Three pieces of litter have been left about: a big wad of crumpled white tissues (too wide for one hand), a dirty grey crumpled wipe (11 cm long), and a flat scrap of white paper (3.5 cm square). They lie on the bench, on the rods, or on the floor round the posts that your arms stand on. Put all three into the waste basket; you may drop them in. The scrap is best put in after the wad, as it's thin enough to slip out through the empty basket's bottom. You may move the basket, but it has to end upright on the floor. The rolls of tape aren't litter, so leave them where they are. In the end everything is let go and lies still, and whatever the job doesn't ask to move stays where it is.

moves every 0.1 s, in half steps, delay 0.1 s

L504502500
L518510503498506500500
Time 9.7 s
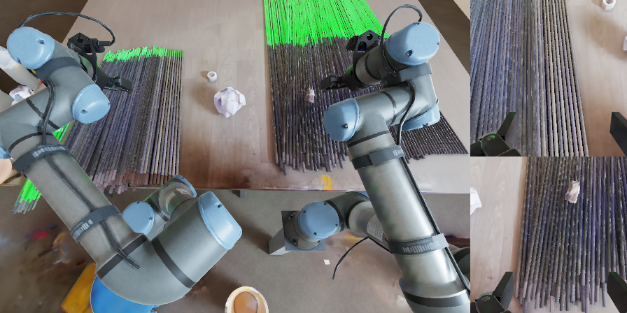C562 R581637384498587549600502501088 L400636387498587550600502500087

L538522506496514500500
L558534509494524500500
L578544508494530500500
L598554505492536500500
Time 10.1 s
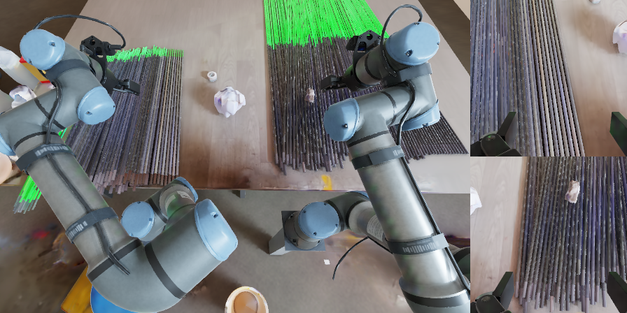C562 R581637384498587549600502501088 L408640388503588547599502490087

L616564498490542499500
L631574489488548499500
L644580476488552501500
L654586460488556501500
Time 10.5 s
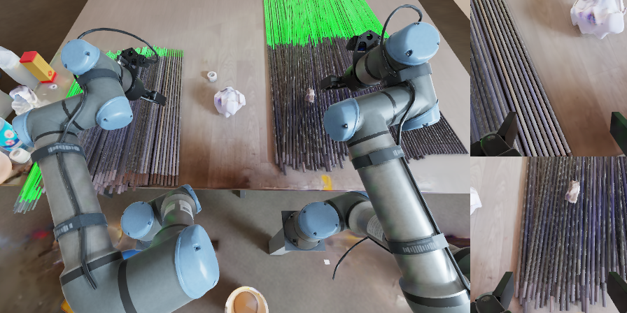C562 R581637384498587549600502501088 L433654386517591538591500459087

L659592443488560503500
L661596423486564503500
L660600401486568505500
L653600380486568507500
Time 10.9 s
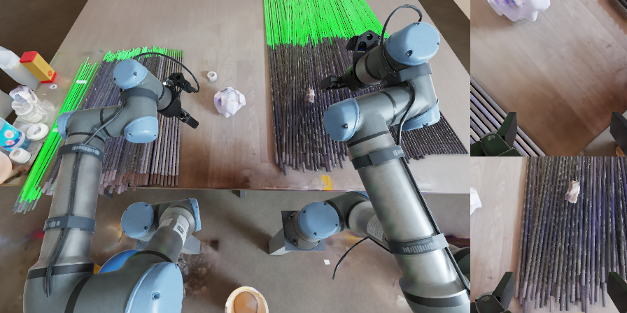C562 R581637384498587549600502501088 L459669376526594523572497431087

L642602360487570509500
L625600343487570509500
L606600330487572509500
L584596320487570511500
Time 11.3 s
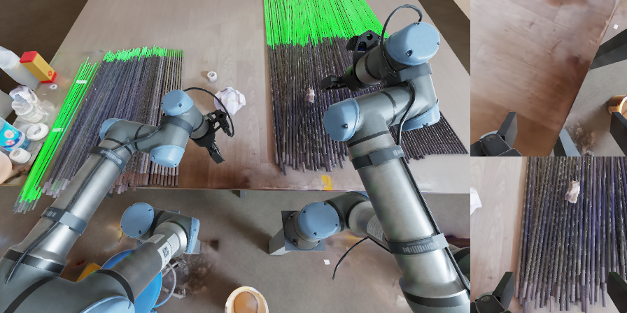C562 R581637384498587549600502501088 L487690345526596500530492405087

L562594315489570511500
L538588316491566512500
L516584321493564512500
L495578329493562512500
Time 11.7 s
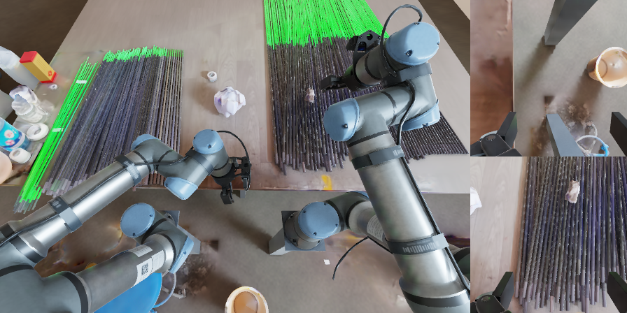C562 R581637384498587549600502501088 L495705316517598486493487401087

L479572341495558512500
L466564358495554510500
L459556376497548510500
L456550395498542508500
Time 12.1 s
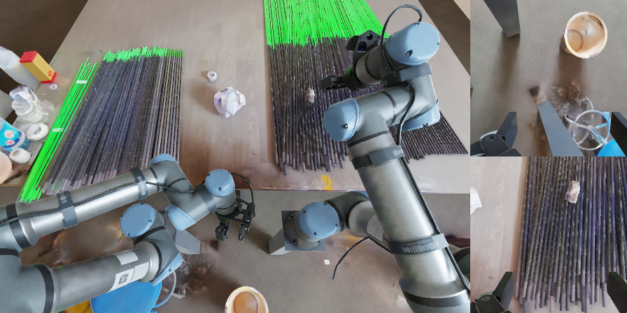C562 R581637384498587549600502501088 L491717287504598479459483410087

L457542413498536508500
L462532432498530506500
L471522452500522506500
L482514471500512502500
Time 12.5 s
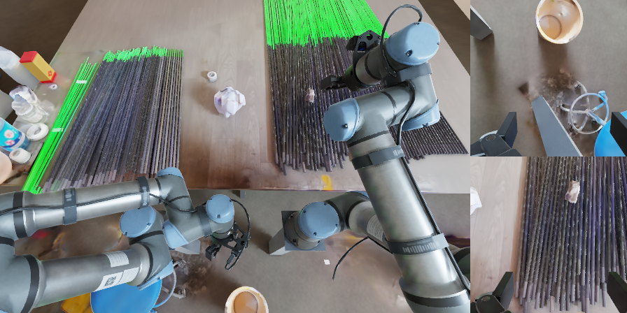C562 R581637384498587549600502501088 L483725272495597478441479422087

L491506489
L498502498
hold
hold
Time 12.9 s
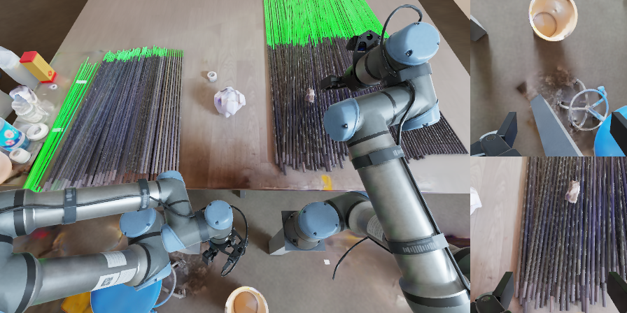C562 R581637384498587549600502501088 L482726269493597478439479424087

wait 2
L502500500
L510500499502502502500
L522500499504502504500
L536500498508502504500
L548504495510502505500
L561510487512504505500
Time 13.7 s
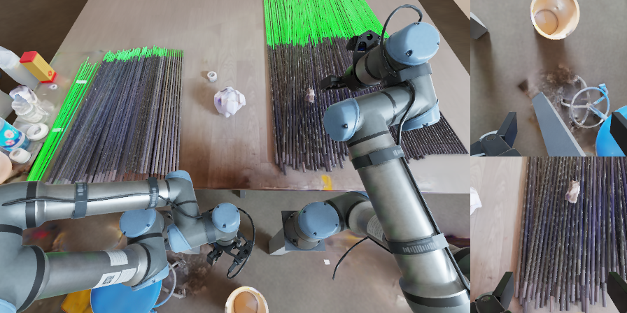C562 R581637384498587549600502501088 L486726269491598481438479424087

L573518480512504505500
L584528471514504503500
L591542457518504503500
L597558439520504503500
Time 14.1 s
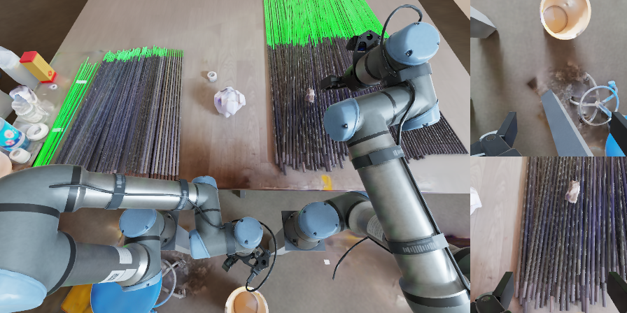C562 R581637384498587549600502501088 L500730265488599489437484424087

L598574421520504501500
L597592405520506497500
L588610387520506495500
L577630368520506493500
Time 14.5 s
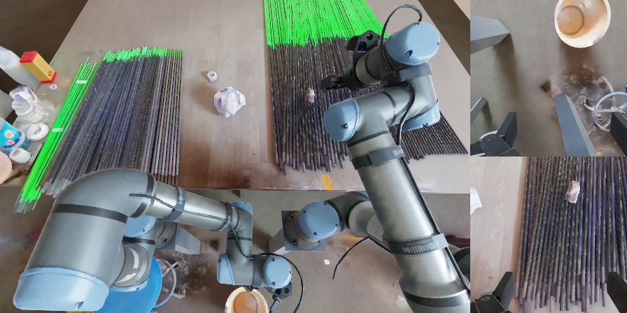C562 R581637384498587549600502501088 L517744250488599502435494425087

L558648353521504491500
L539664344519506489500
L513676340519506487500
L489686341517506485500
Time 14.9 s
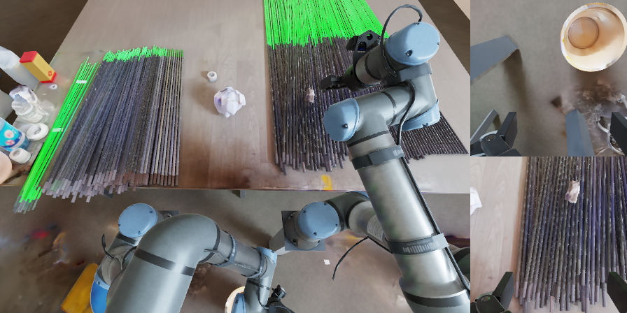C562 R581637384498587549600502501088 L528772223494599515432507427087

L462694346515504483500
L442698357511504483500
L421696371509504482500
L408690389509506482500
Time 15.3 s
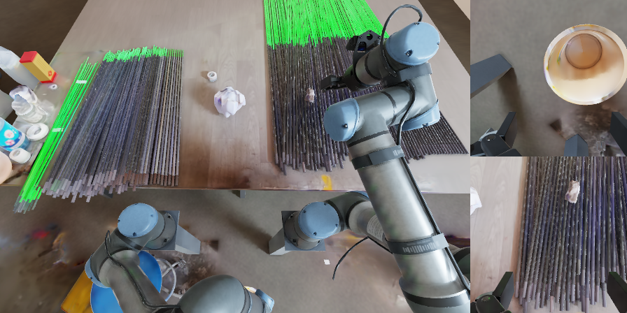C562 R581637384498587549600502501088 L520807195505597523432521430087

L397680408507506480500
L394668430505504482500
L395652448503504484500
L402634465501504486500
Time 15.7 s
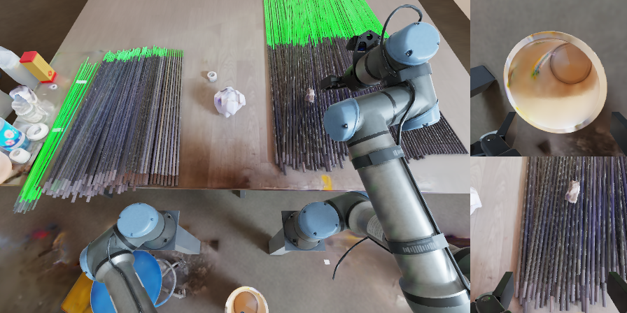C562 R581637384498587549600502501088 L502840179517595527433531433087

L413612477501504486500
L429590488501502488500
L446566493500502492500
L468540498
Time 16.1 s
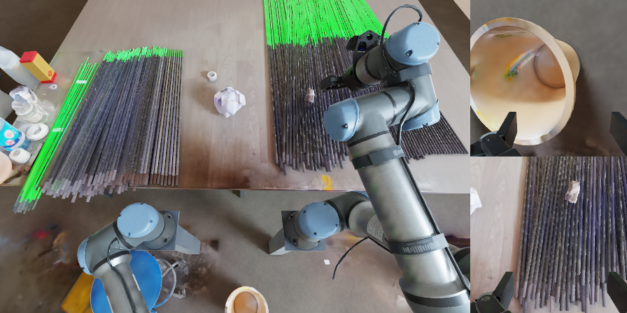C562 R581637384498587549600502501088 L487859175525593527434537435087

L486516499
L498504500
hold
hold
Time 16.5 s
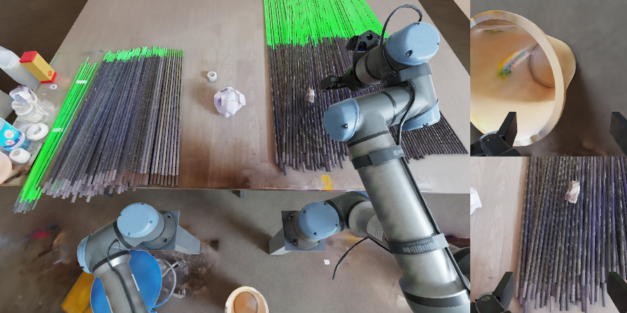C562 R581637384498587549600502501088 L484863175526593527434537435087

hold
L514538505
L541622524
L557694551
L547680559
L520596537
